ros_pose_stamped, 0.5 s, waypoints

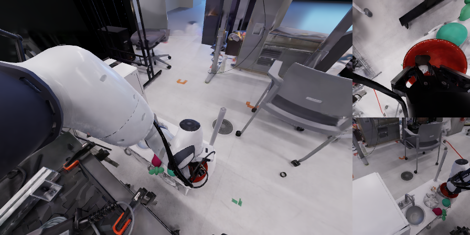R 576 -171 53, -8 -17 -98, 34 92 -19, 32. Camera 393 -235 719, 48 41 -77, 61 -79 -5
pose: {position: {x: 0.5760, y: -0.1708, z: 0.0526}, orientation: {x: -0.175, y: -0.980, z: 0.092, w: 0.022}}
gripper: {position: 0.0319}

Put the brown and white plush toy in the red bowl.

pose: {position: {x: 0.5774, y: -0.1709, z: 0.0516}, orientation: {x: -0.178, y: -0.979, z: 0.094, w: 0.021}}
gripper: {position: 0.0000}
